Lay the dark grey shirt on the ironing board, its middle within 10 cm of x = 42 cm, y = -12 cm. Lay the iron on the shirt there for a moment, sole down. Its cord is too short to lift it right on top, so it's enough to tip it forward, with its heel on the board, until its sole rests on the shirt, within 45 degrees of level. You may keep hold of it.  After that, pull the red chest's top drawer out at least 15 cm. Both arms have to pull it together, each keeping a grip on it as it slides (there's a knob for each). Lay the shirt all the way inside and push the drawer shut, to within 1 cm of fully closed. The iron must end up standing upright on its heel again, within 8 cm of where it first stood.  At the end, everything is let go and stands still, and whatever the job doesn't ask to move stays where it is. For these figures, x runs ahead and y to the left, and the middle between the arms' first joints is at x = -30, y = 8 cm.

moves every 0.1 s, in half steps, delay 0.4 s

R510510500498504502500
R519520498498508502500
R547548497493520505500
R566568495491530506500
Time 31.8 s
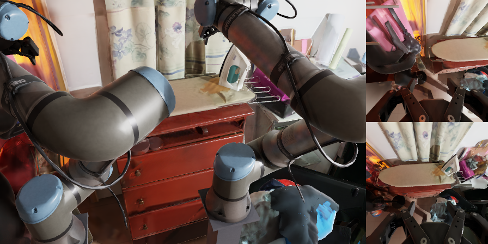C537 R530594504490588547597499523088 L371596462492588546597497522087

R595594492488542508500
R604606490488546508500
R612614489486550509500
R610612491486550511500
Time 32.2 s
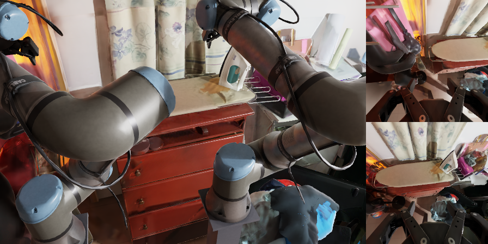C537 R535599503492589545599501515088 L371596462492588546597497522087

R610614491484550511500
R610614491486548509500
R610614489484548509500
R608612488486548509500
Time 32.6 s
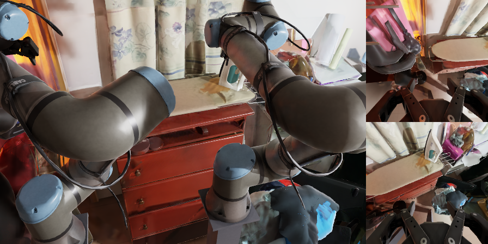C537 R554619501500592539599506485088 L371596462492588546597497522087

R606616488486548509500
R603618485486546509500
R597620482486542509500
R592622479488540510500
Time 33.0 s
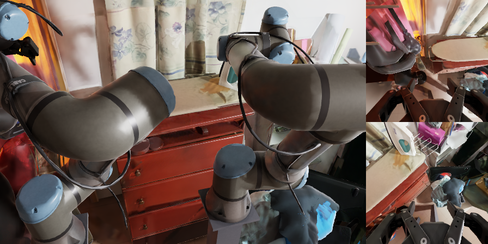C537 R575640499505596529589509455088 L371596462492588546597497522087

R586626476490538508500
R583628473491536506500
R577630470489532506500
R573634469491530506500
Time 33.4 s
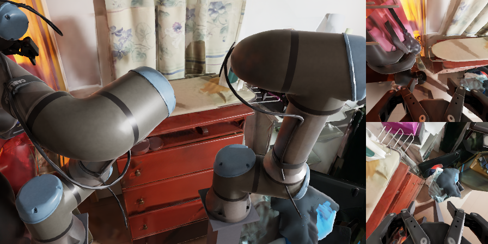C537 R595664496506598518569509428088 L371596462492588546597497522087

R568638464491528506500
R562640463493526505500
R557640460493524505500
R555642458493522505500
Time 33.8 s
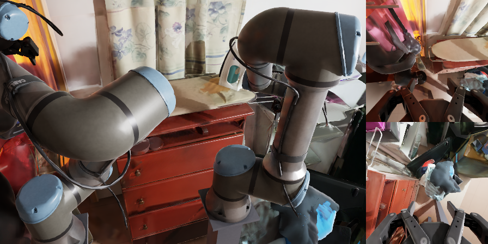C537 R608685492505599511554507416088 L371596462492588546597497522087

R555642458493522505500
R555642460493522505500
R550628465495520503500
R545616468495518503500
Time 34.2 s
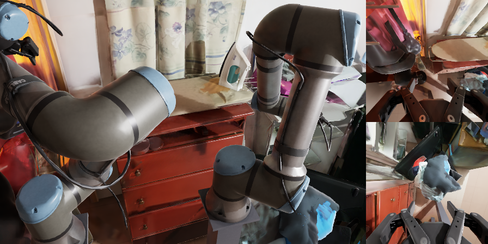C537 R621714484503600505538504407088 L371596462492588546597497522087

R531578477498512502500
R521552484498508502500
R509520494
R506510499
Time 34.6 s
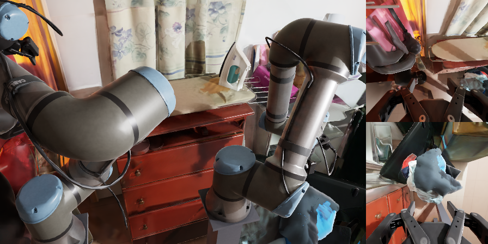C537 R629736478501600502527501404088 L371596462492588546597497522087

hold
hold
hold
hold
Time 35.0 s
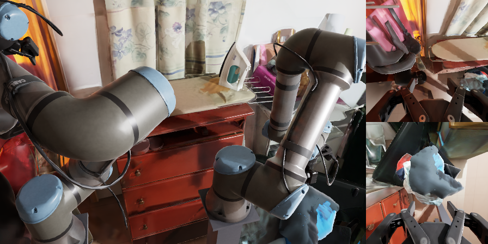C537 R633745475500600500523500403088 L371596462492588546597497522087

R500512498
R498522498
R498556491500502500478
R498582489500502500478
R497604485498502500460
R497606485498502500476
R496596487500502500479
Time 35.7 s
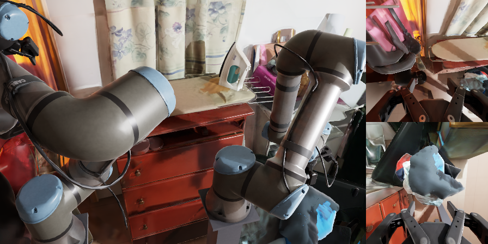C537 R633748475500600500522500403087 L371596462492588546597497522087

R498584491500500500494
R498566498
R498558500
R498540502
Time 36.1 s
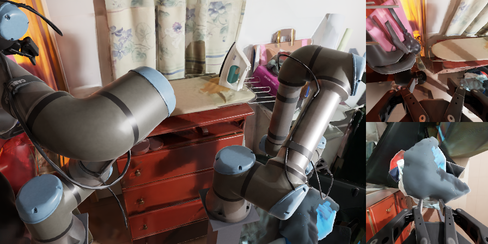C537 R632765472500600500521500402048 L371596462492588546597497522087

R498526500
R500510500500500500460
R500504500500500500460
R500500500500500502460
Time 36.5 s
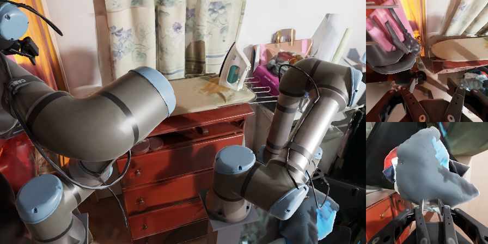C537 R632778471500600500521500402044 L371596462492588546597497522087

R498500502500500502473
R498500502500500502489
R498500502500500500491
R498500502500500500491
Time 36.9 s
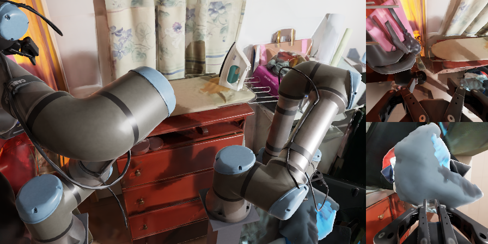C537 R632780471500600500521500402019 L371596462492588546597497522087

R498500502500500500491
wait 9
R500494498
R500490500
R500474500
R502462502
R502446502
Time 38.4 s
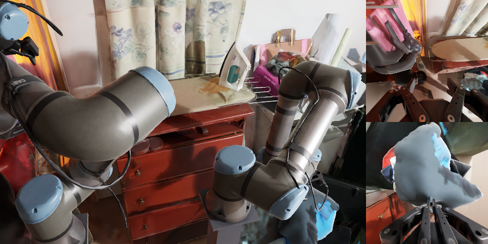C537 R632780472500600499521499402009 L371596462492588546597497522087

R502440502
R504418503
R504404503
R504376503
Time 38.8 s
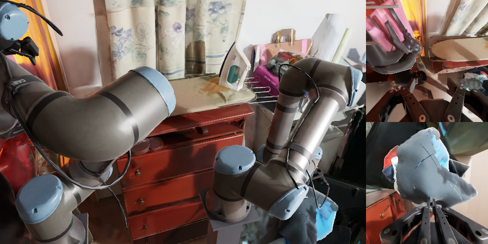C537 R632775471500600499521499402009 L371596462492588546597497522087

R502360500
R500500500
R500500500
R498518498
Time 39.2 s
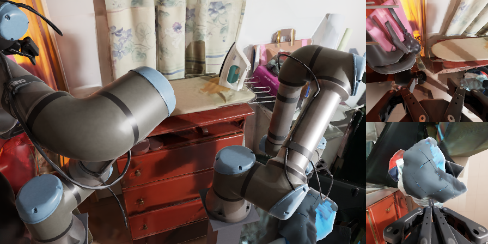C537 R632760471500600499521499402000 L371596462492588546597497522087

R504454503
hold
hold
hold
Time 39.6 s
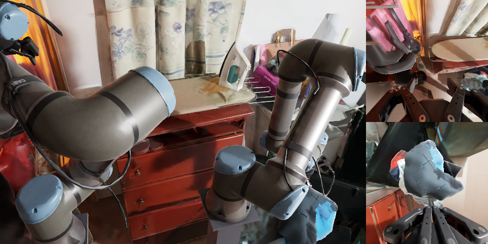C537 R631754471500600499521499402000 L371596462492588546597497522087

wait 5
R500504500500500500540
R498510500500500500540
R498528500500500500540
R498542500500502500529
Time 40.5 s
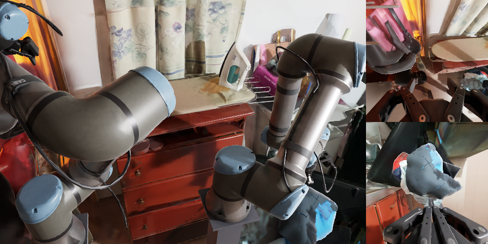C537 R632751471500600499521499402000 L371596462492588546597497522087

R498554500500502500517
R496556499
R496560499
R496560499
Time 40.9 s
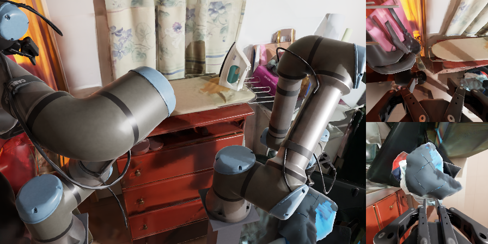C537 R632754471500600500521500402033 L371596462492588546597497522087

R498560500
R498560500
R498558500
R498556500
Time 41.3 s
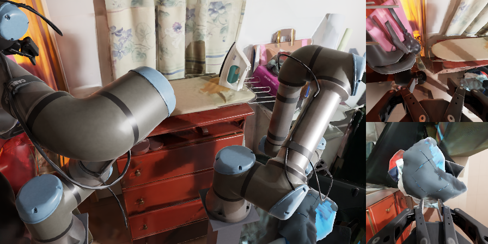C537 R631764471500600500520500402044 L371596462492588546597497522087

R498542500
R498528500
R498512500500502500460
R500504502500502500460
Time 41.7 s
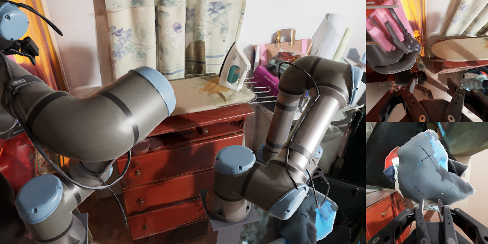C537 R631775471500600500520500402044 L371596462492588546597497522087

R500500502500502500460
R500500502500500502474
R498500498500500502489
R498500498500500500491
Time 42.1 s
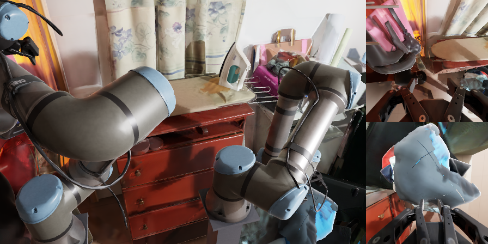C537 R631780471500600500519500402035 L371596462492588546597497522087

R498500498500500500491
R500500500500500500491
hold
hold
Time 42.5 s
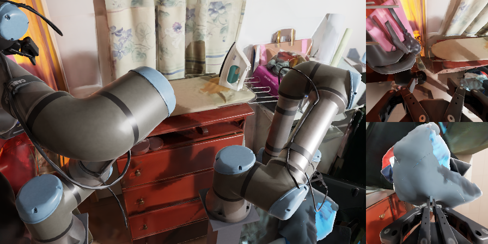C537 R631780471499600500519500402009 L371596462492588546597497522087

hold
hold
hold
hold
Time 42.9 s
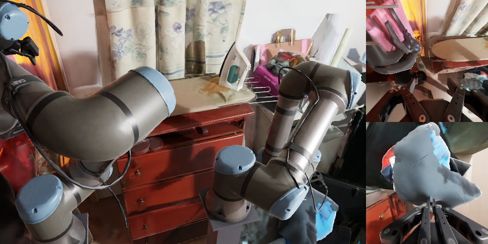C537 R631780471499600500519500402009 L371596462492588546597497522087

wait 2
R500494500
R500490500
R500474500
R500464500
R500448500
R500442500
R502420502
R502404502
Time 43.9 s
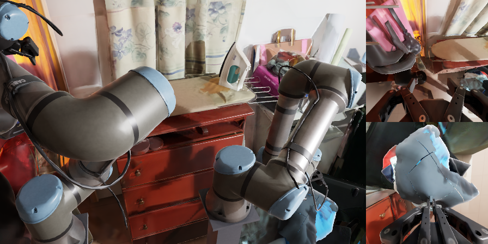C537 R631776471499600500519500402009 L371596462492588546597497522087

R502376502
R502360502
R497346504500496498491
R495344505500494498491
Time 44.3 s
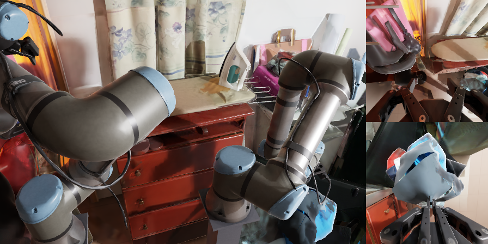C537 R631766471499600500519500402009 L371596462492588546597497522087

R482344511500484500491
R473348515500478500491
R453352519500464500491
R445356522500456498491
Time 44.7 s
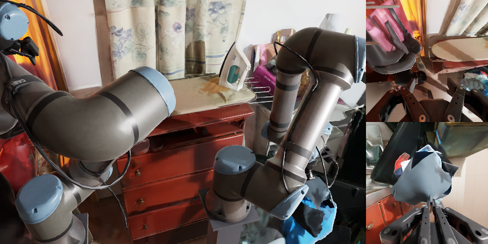C537 R630740471499600500520500402009 L371596462492588546597497522087

R433360528500446500491
R429362531500442500491
R426364533502440500491
R426362535502440498491
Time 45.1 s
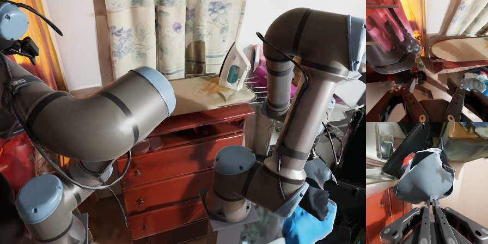C537 R624713474499600499536500407009 L371596462492588546597497522087

R426362533502440500491
R426360535500440500491
R424366536500440500491
R421370540502440498491
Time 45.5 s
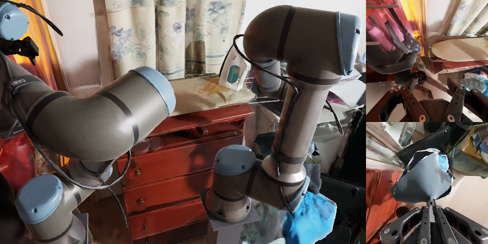C537 R611688479499600499567500426009 L371596462492588546597497522087

R418382543502442498491
R417390547502444500491
R412404556500444500491
R409412562500444500491
